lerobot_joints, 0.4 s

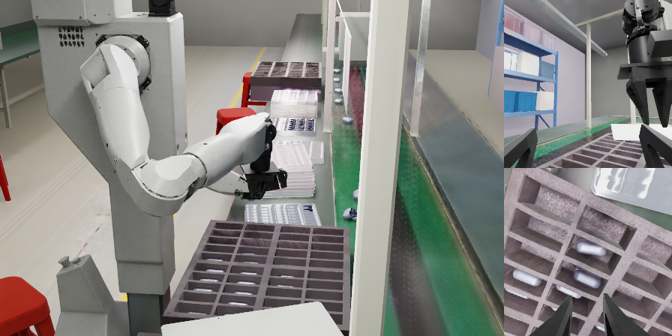R joints -42 -53 62 124 22 -41 91, 386 -121 198, -9 13 -99, 92 38 -4, 26. L joints -17 12 -12 -99 35 -31 57, 421 43 196, 41 -73 55, -87 -49 0, 84. Camera 547 -1749 877, -10 93 -34, 99 11 0
{"right_j1.pos": -42.2, "right_j2.pos": -53.2, "right_j3.pos": 62.0, "right_j4.pos": 123.9, "right_j5.pos": 22.0, "right_j6.pos": -41.1, "right_j7.pos": 90.7, "right_grip.pos": 29, "left_j1.pos": -16.6, "left_j2.pos": 12.3, "left_j3.pos": -12.4, "left_j4.pos": -98.7, "left_j5.pos": 35.5, "left_j6.pos": -31.2, "left_j7.pos": 56.8, "left_grip.pos": 93}

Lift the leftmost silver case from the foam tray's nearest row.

{"right_j1.pos": -38.4, "right_j2.pos": -53.2, "right_j3.pos": 63.0, "right_j4.pos": 123.0, "right_j5.pos": 22.2, "right_j6.pos": -53.0, "right_j7.pos": 82.0, "right_grip.pos": 61, "left_j1.pos": -17.9, "left_j2.pos": 14.7, "left_j3.pos": -10.4, "left_j4.pos": -97.9, "left_j5.pos": 39.0, "left_j6.pos": -32.3, "left_j7.pos": 59.7, "left_grip.pos": 93}
